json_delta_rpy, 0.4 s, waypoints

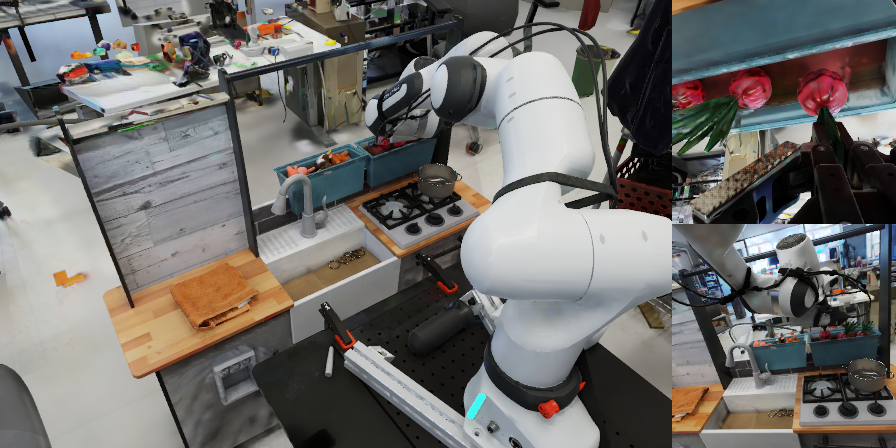R 821 -328 333, 59 -14 -79, 23 97 0, 10. Camera -240 464 1072, 66 -39 -64, -51 -86 0

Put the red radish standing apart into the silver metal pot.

{"arm": {"position": {"x": -95.1, "y": -118.5, "z": 16.3}, "rotation": {"roll": -9.7, "pitch": 4.8, "yaw": -6.2}, "grip": 0.00}}
